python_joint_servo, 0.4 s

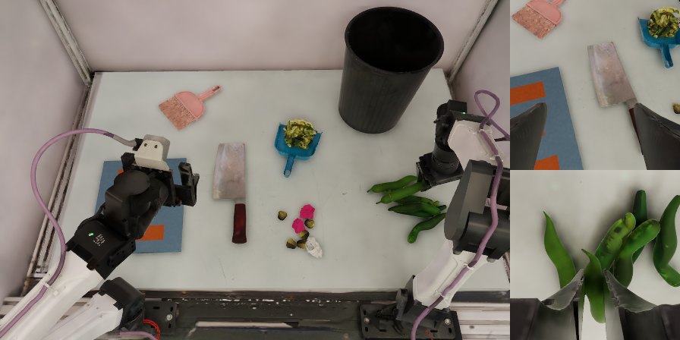R joints -13 102 72 -55 14 65, 318 -390 72, 5 -25 -97, -98 -18 0, 16. L joints -33 40 35 -16 -18 -9, 256 196 227, 92 -23 -32, -23 -97 6, 83. Camera -174 6 968, 51 3 -86, 2 -100 -2
right.servo_j([-0.232, 1.782, 1.264, -0.952, 0.238, 1.139])
right.gripper.move(0.016)
left.servo_j([-0.579, 0.690, 0.613, -0.271, -0.317, -0.155])
left.gripper.move(0.083)

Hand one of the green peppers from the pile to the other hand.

right.servo_j([-0.232, 1.764, 1.286, -1.004, 0.238, 1.140])
right.gripper.move(0.008)
